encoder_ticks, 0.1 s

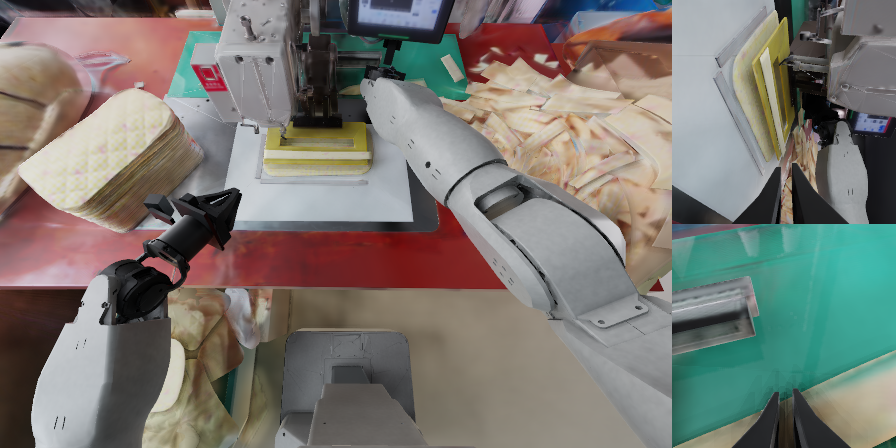R joints -45 1 35 34 -44 -12 -32, 889 -75 19, 82 -17 -55, -23 -97 -5, 8. L joints -26 16 9 -120 114 24 -25, 468 250 110, 86 -40 -31, 30 -8 95, 7. Camera 261 54 516, 35 0 -94, 1 -100 0
1531,2055,2444,2430,1542,1913,1685,8,1749,2234,2146,678,3345,2316,1767,7

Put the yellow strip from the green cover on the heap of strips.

1555,2042,2442,2474,1541,1904,1662,9,1749,2234,2146,678,3345,2316,1767,6
